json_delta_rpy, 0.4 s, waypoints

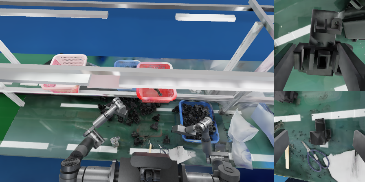R 386 -240 174, 22 30 -93, -6 -94 -32, 61. L 532 231 97, 3 -2 -100, -38 -93 1, 38. Camera -88 47 1424, 57 3 -82, 6 -100 0

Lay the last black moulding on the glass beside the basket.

{"right": {"position": {"x": -0.3, "y": -0.2, "z": 0.1}, "grip": 0.75}, "left": {"position": {"x": -26.8, "y": -65.6, "z": 46.5}, "rotation": {"roll": -3.4, "pitch": 0.4, "yaw": 2.5}, "grip": 0.29}}
